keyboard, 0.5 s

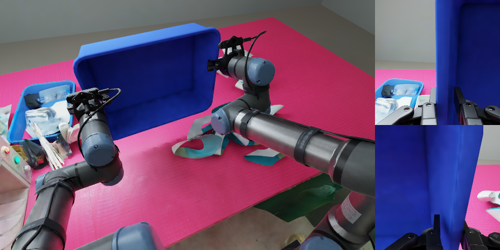R 105 509 802, -37 41 83, 91 0 41, 23. L -347 504 600, -41 13 90, 91 0 41, 23. Camera 943, 0 74 67, 100 0 0

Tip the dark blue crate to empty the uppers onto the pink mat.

R> a17 f4 s22 k7 l3 x23 L> a17 f5 s22 k7 l3 x23
